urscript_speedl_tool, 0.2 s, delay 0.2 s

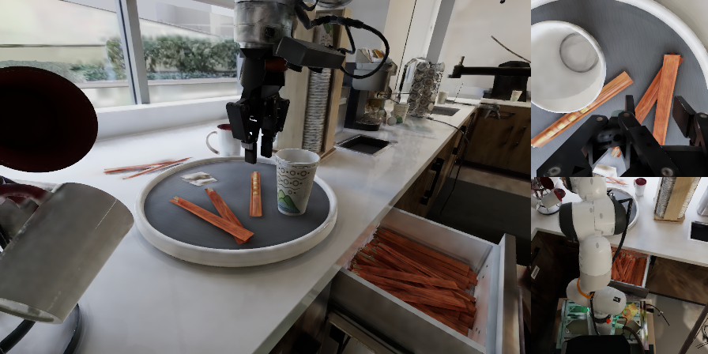R -6 149 426, -2 100 0, -59 -2 -81, 42. Camera 515, 2 41 91, 100 -4 0

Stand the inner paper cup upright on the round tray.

speedl(in_tool([0.009, -0.056, 0.004, 0.01, 0.00, 0.02]), a=5)
rq_move(132)
